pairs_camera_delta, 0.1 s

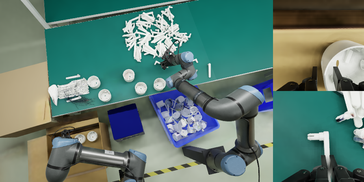R 206 -225 1308, -43 -2 90, 51 -83 23, 7. L -579 465 1497, 7 25 97, 97 -24 -1, 25. Camera 1231, 0 -27 -96

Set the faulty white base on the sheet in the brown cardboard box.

R: grip=-7 | L: position x=+0 y=-1 z=-7 rotation rx=+0.0 ry=+0.0 rz=-0.1 grip=-1
